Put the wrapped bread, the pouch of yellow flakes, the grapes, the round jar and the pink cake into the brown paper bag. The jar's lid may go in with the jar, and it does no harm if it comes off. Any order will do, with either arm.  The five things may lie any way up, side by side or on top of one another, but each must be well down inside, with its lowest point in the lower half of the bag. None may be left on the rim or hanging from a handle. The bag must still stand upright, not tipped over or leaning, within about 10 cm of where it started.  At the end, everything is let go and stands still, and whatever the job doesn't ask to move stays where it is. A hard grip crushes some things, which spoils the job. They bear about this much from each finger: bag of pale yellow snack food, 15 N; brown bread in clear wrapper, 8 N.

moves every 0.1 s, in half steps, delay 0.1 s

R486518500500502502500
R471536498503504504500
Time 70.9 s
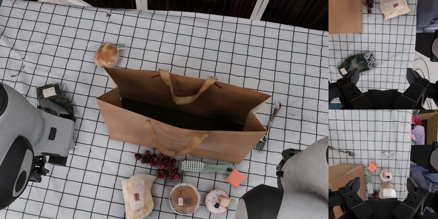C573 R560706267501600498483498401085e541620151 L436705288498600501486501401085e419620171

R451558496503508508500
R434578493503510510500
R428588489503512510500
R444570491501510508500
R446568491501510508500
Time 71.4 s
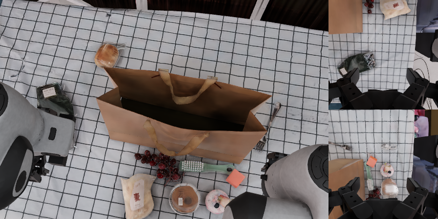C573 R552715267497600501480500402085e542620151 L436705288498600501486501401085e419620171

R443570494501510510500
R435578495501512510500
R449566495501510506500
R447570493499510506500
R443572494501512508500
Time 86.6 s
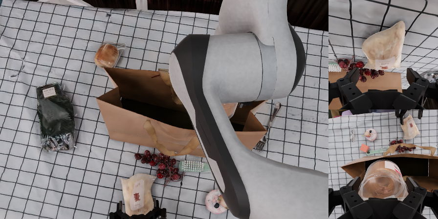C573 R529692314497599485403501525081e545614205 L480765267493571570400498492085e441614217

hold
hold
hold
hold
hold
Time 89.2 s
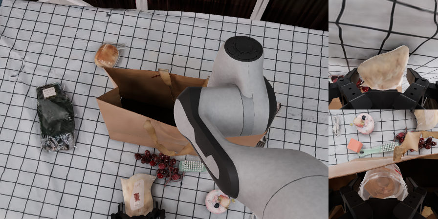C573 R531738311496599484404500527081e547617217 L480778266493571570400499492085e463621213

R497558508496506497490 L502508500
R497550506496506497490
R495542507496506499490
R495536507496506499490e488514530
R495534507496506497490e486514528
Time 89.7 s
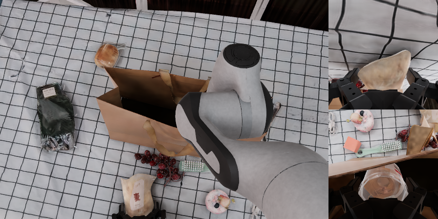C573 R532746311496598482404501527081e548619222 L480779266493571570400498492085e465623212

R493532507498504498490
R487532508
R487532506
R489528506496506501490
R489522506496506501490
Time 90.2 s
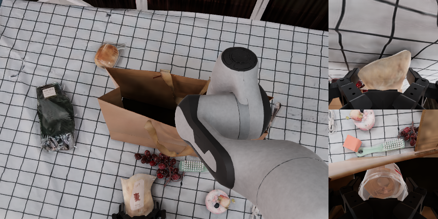C573 R533749311497598482404502528081e547620224 L480779266493571570400498492085e465623212

R487516508496504501490
R487514508
R487512510496504501514
R487512510
R487512510
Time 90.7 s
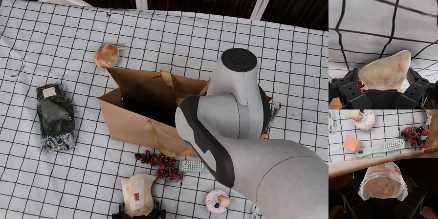C573 R533750311497598482404502528082e547621224 L480779266493571570400498492085e465623212

R489510510
R493506507
R497502504
hold
R500496498
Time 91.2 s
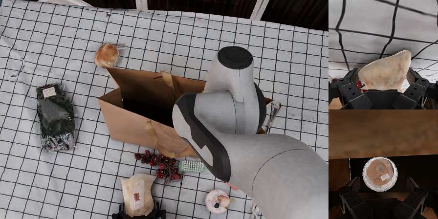C573 R531752312497598481404503529085e547622227 L480779266493571570400498492085e465623212

R499496496
R499496496
R499498496
R499498496 L496498501
R499498496 L496498501
R499498496 L496498501
R499498496 L496498501
R499498496 L496498501
R499498496
R499498496
R499498496
R499498496
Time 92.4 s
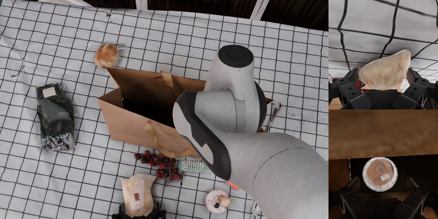C573 R531752312497598480404503529085e547622227 L480779266494571570400499492085e464622212

R499498496
R499498496
R499498496
R501498496
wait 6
R500480502 L500500500502498500490
R500458502 L500500500502498500490
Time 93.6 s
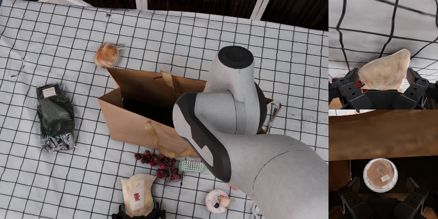C573 R531751311497598480404503529085e547621225 L480779266493571570400498492084e464622212

R500430502 L500506500500498500491
R501406504 L500512498
R501398506 L500518498
R501394508 L500518498
R501396508 L500518498
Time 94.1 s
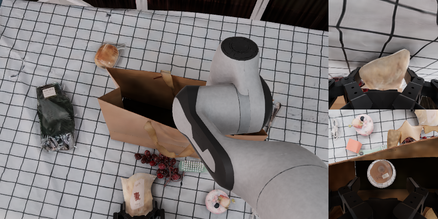C573 R531739311497598480405503530085e546618219 L480778266494571570400498492075e464622212

R501404508 L500518498
R501406508 L500520498
R503406510 L500520498
R503406510 L500520498
R504404512 L500514498
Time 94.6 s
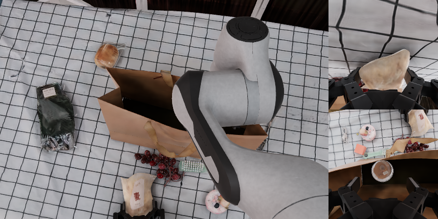C573 R531719310497598481405503530085e545615210 L480779266493571570400498492075e464622212

R504402512 L500510498
R506404511 L500506498
R511404507 L500496498
R514404502500496502500 L500486498
R518410500 L500478498
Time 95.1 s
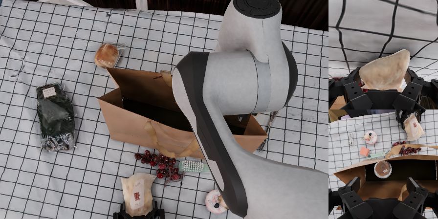C573 R531703310497598481405503530085e545614205 L480779266493571570400498492075e464622213

R534440479504490503500 L500462502494498501500
R549470459506486503500 L499448506488498500500
R565496439508484503500 L495434509484498498500
R555508444506488501500 L492442503483496496500
R557514440508488501500 L492436497475496495500
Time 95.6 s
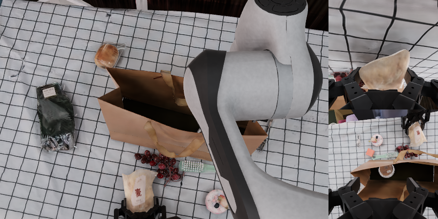C573 R537693303498598483403502523085e545612196 L481773269493573568400497493075e454618216

R556516438510486503500 L491430493471496496500
R562518433512484502500 L493422493465498497500
R553514446512488500500 L495434493471500496500
R555512442512486500500 L498426486469502494500
R559512440514484500500 L497420480467502496500
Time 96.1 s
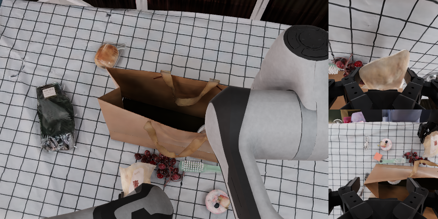C573 R546696292498599487401500516085e544612182 L480762272492582556400495493075e428613221

R566514433514482500500 L497412478464504499500
R558510448512486498500e506512425 L496426482473504497500
R561510443512486496500e506516421 L495422480471504498500
R563510441511484494500 L493422475469504498500
R568514434513480494500 L493414475464506501500
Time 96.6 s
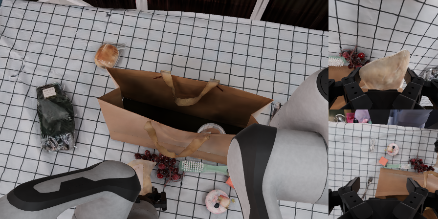C573 R554698281496600491400497508085e544614168 L480748271490591541400492494075e401616221

R556510448511484494500 L497430480471506498500
R559510444513484494500 L502422484471508498500
R563510441513482492500 L504418485469508498500
R572512434513480492500 L504410485466508501500
R562508447511484492500 L508424487472508500500
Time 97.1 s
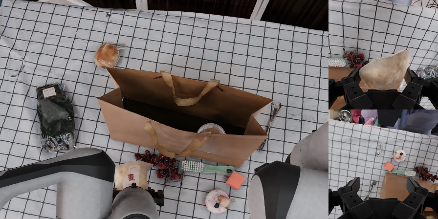C573 R563701270497600496400497498085e544618156 L478735270490596525401490498075e384624220

R546504466509490493500 L512418484469510498500
R530498486507494493500 L512414480466510501500
R524496499505494493500 L511406478462510501500
R523498503503496494500 L514396482460512499500
R525498505503496494500 L514392484460512499500e496510531
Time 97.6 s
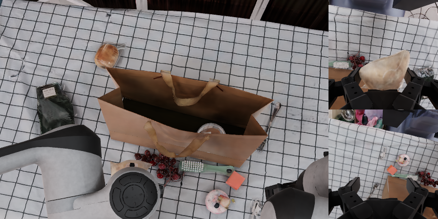C573 R566702265497600499400497496085e543621149 L478720270489599509401488503075e377628222

R525498505503496494500 L512394484459512497500e504504530
R521498503501496494500 L511394489457512498500
R512498502 L511394494455512498500
R506500501 L514400498458512500500
L518406514458514500500
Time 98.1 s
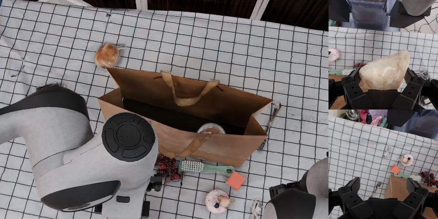C573 R569702265500600500400500494085e543621149 L478701269490599486401491509075e378628226

L524410527458514500500
L525416535460514501500
L529430553464516503500
L533440568466516503500
L537448578468516502500e636450536
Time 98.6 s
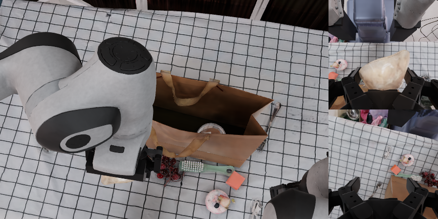C573 R569702265500600500400500493085e543621149 L479689277491594466402496517075e387626234

L538462586474514501500e641454532
L536472592480514501500
L534480592484514500500
L529480563488512502500
L528484561490510499500
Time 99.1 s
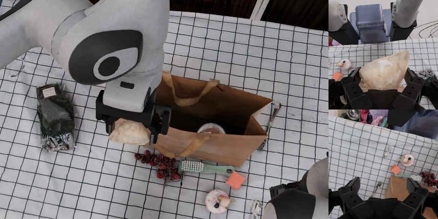C573 R569702265500600500400500493085e543621149 L483687295489589455403499523075e404622242

L529488563492510497500
L529494569489510495500
L523494553489510495500
L520496548489510495500
L520498544491510495500
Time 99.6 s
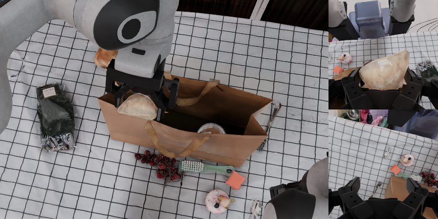C573 R569702265500600500400500493085e543621149 L486688306488588454403500525075e414624249

L518500542491510495500
L519502538489510493500
L518504530489510493500
L517504524489508493500
L517504520489508495500
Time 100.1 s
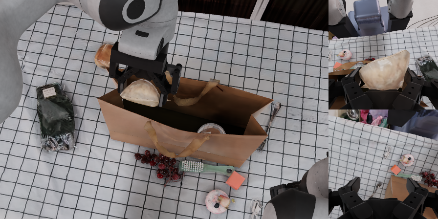C573 R569702265500600500400500493085e543621149 L487688313487587453404501527075e417628256

L515504518491508495500
L515504518492508497500
L517502518492508497500
L516502512492508497500
L515502508494508497500
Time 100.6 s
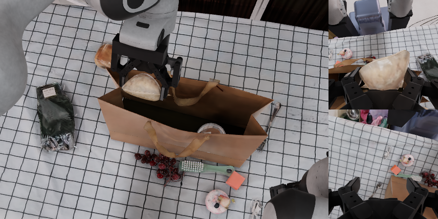C573 R569702265500600500400500493085e543621149 L487689317488587452404502528075e418631261

L512502502494508497500
L510500501494508497500
L510500499494508499500
L510500499494506499500
L510502501496506499500
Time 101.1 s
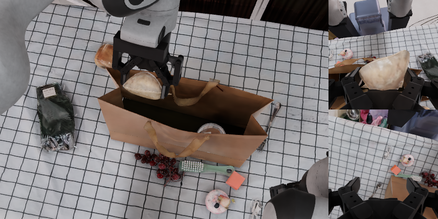C573 R569702265500600500400500493085e543621149 L488689317487586451404503529075e419633262

L508502501
L504502501
hold
hold
L496498501
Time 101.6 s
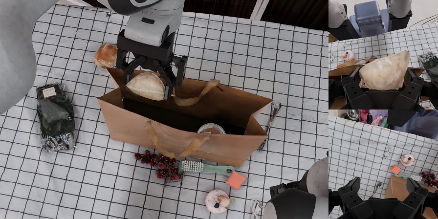C573 R569702265500600500400500493085e543621149 L490689317487585449405504531075e420634264

L498498498
hold
hold
hold
hold
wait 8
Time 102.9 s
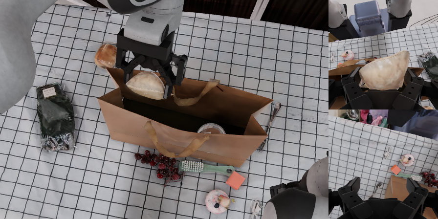C573 R569702265500600500400500493085e543621149 L489689318487586450405504531075e420634264

L498502498
hold
hold
hold
hold
hold
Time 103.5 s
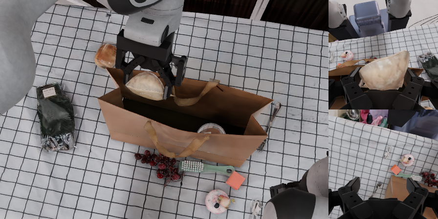C573 R569702265500600500400500493085e543621149 L489689317487585450405503531075e420634264

hold
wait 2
L501512506500502498500
L499524510502504498500
L498552516505506495500
L497578521507508495500
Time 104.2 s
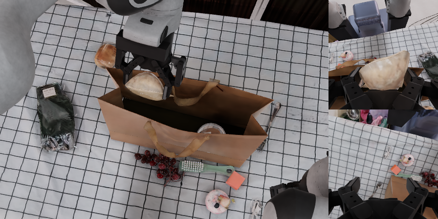C573 R569702265500600500400500493085e543621149 L489691318487586451406504533075e419634264

L496572515505506495500
L493582511505506495500
L496588513507506493500
L500576512507506493500
L499582510507506493500e466524519
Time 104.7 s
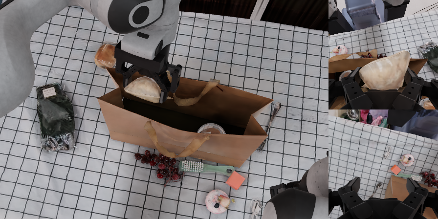C573 R569702265500600500400500493085e543621149 L487703320486589456407504537075e416634263

L502586512507506493500e465530523
L505574509505504491500
L511582507505504489500
L513588506508504487500
L513574504507502489500
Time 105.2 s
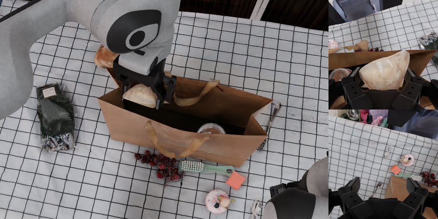C573 R569702265500600500400500493085e543621149 L485718322486591462409503541075e411635264

L514578500511502489500
L516584500513502488500
L516568500511502489500
L514578496511500489500
L512580496511498489500
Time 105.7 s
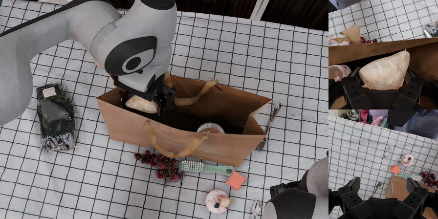C573 R569702265500600500400500493085e543621149 L486731322489595470411504545075e407637264

L516576500511498489500e464534521
L516568500509496489500e469536524
L520558499507494489500
L522550501505494489500
L521542503505492491500
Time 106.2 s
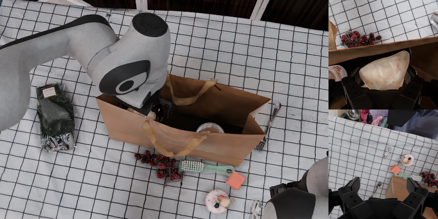C573 R569702265500600500400500493085e543621149 L485743322493597477412504548075e403638265

L521536503503492494500
L521532503503492494500
L521530503503492494500
L521530503503492494500
L519530504503492494500
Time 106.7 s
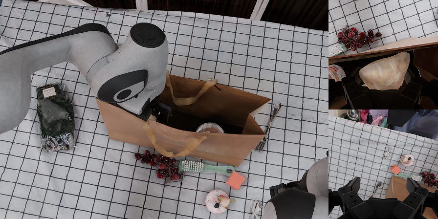C573 R569702265500600500400500493085e543621149 L486748321494598481413504549075e402639265

L519524504501492494500
L519518504499492494500
L519514504499492494500
L519512506499492494500
L519512506499492496500
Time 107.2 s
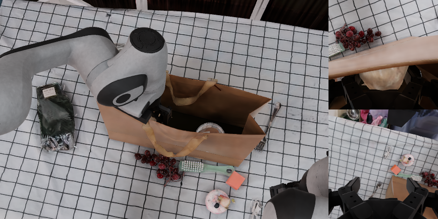C573 R569702265500600500400500493085e543621149 L486750321495598482413504549075e402640265

L519512506499492496510
L519510504497492496510
L517508504497494496509
L513504504
L507498507
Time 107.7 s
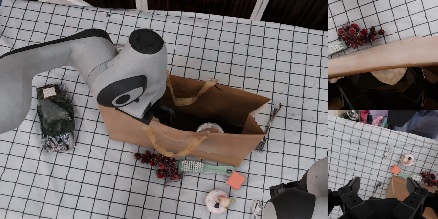C573 R569702265500600500400500493085e543621149 L487751321497598481411506546085e401642267

L505496507
L503494506
L500496502
hold
L494500499
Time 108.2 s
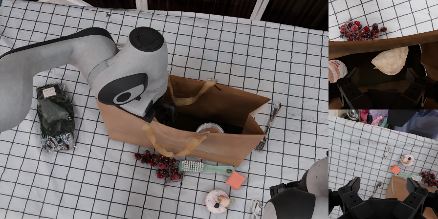C573 R569702265500600500400500493085e543621149 L489751322499598481411508545085e401643268

L490500499
L490500499
L492500501
L494498501
L496498501
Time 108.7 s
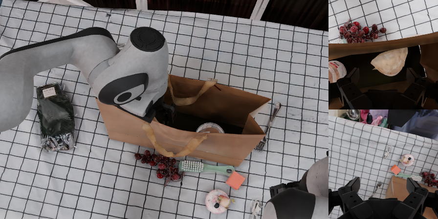C573 R569702265500600500400500493085e543621149 L488751322498598481411507545085e401643268

hold
hold
hold
hold
hold
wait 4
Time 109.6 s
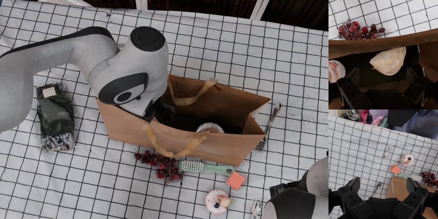C573 R569702265500600500400500493085e543621149 L488751322497598482411506545085e401642267

L501502496
L501502496
L501480496
L501458496
L501416496
L500378498
L496352503
L493342505
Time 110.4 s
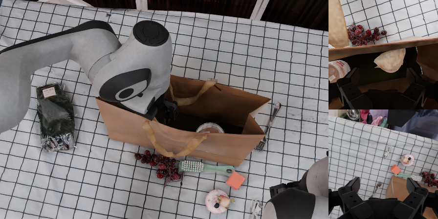C573 R569702265500600500400500493085e543621149 L489741321496598481411505546085e401639265

L490344503
L490348501e492466457
L492350501e493472463
L494352501497500494500
L496364488499498494500
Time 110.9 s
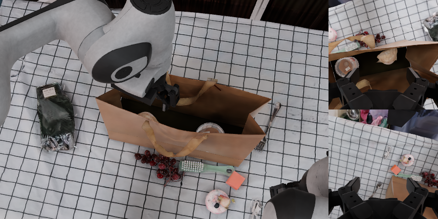C573 R569702265500600500400500493085e543621149 L489710322495598483411503546085e401631256

L495376474501494496500
L496432452506490497500
L493486434508486499500
L494532422510482501500
L495546434508484499500
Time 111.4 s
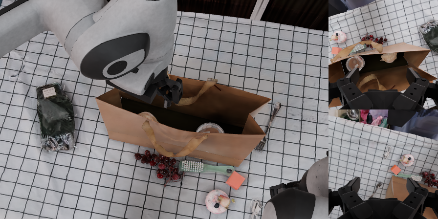C573 R569702265500600500400500493085e543621149 L490696316496599486410502544085e400628250

L497554436510482497500
L498554438514482496500
L499554434516480496500
L499540448514484496500
L501542445515484494500
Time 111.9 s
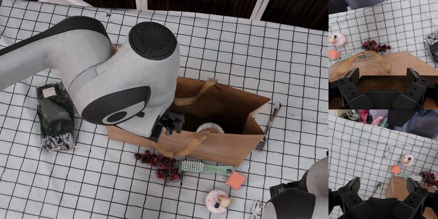C573 R569702265500600500400500493085e543621149 L490707302494599491407498536085e395625243

L503544445517482492500
L504548437519482491500
L503536447515486492500
L505540447517484490500e467500464
L510544450520482487500
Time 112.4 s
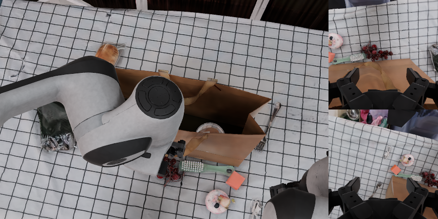C573 R569702265500600500400500493085e543621149 L491717291493600498404494528085e392624237

L511554446525480489500
L506542457521484489500
L509552462525484491500
L514558472531482490500
L515560478533482490500
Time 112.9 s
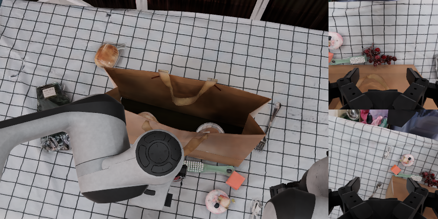C573 R569702265500600500400500493085e543621149 L493728282496599512402494517085e393622233

L519572489537482491500
L523580505543480492500
L520564513535484493500
L521568523537486493500
L527570535541486492500
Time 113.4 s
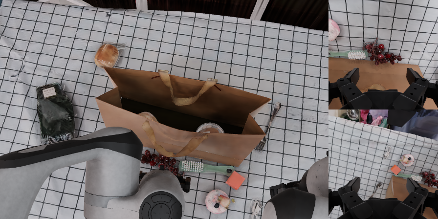C573 R569702265500600500400500493085e543621149 L496741280498594534400495507085e406617228

L524556531533488492500
L523562523531490494500
L527560523529492494500
L531554524529494492500
L531540522521496493500
